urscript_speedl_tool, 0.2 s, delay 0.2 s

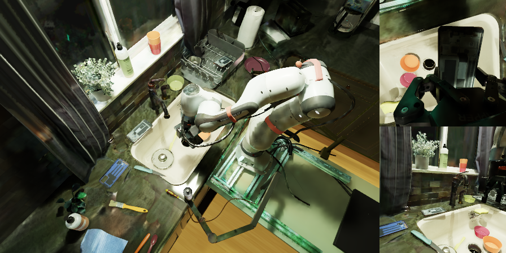R -6 1020 572, -4 100 -5, -78 -6 -62, 78. Camera 1182, 0 85 52, 100 0 0

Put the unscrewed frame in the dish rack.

speedl(in_tool([-0.071, -0.123, -0.036, -0.05, 0.02, 0.29]), a=5)
rq_move(96)
